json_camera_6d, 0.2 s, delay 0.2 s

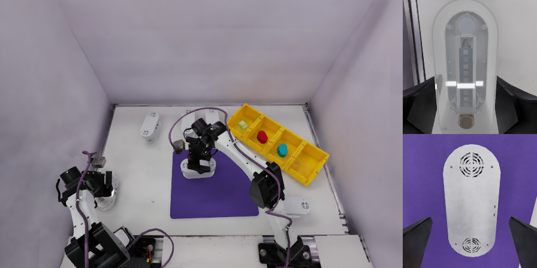R -11 122 956, -45 54 71, -9 -82 57, 94. L -419 231 929, -2 -3 100, 100 2 2, 61. Camera 989, -1 -55 -84
{"right": {"position": [-0.011, 0.122, 0.956], "rotation": [-0.887, -0.197, -0.417, -0.086, -0.818, 0.569], "gripper": 0.094}, "left": {"position": [-0.419, 0.231, 0.929], "rotation": [0.021, -0.999, -0.033, 1.000, 0.020, 0.021], "gripper": 0.061}}

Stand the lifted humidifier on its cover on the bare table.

{"right": {"position": [-0.013, 0.118, 0.952], "rotation": [-0.879, -0.206, -0.429, -0.084, -0.820, 0.566], "gripper": 0.095}, "left": {"position": [-0.408, 0.239, 0.931], "rotation": [0.015, -1.000, -0.009, 0.999, 0.015, -0.037], "gripper": 0.021}}
